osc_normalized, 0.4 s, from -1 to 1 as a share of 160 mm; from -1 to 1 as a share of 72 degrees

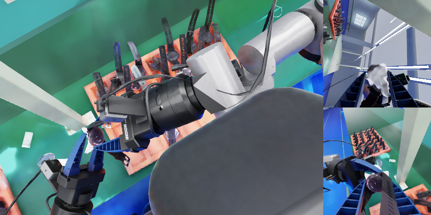R 260 105 311, 22 84 -49, 93 -34 -16, 45. L 266 124 291, 63 -72 31, 13 48 87, 44. Camera 129 26 897, 19 -12 -97, -52 -86 0

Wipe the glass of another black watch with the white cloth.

[0.004, 0.007, 0.004, 0.000, 0.000, 0.000, 1.00, 0.019, 0.077, 0.134, 0.000, 0.000, 0.000, 1.00]
